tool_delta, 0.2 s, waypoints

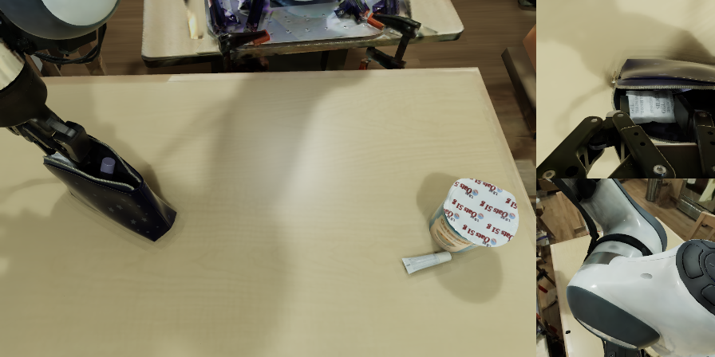R -279 447 270, 1 100 2, 91 -1 -42, 48. Camera 550, 0 89 46, 100 0 0

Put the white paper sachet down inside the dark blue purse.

R500500519500497500460
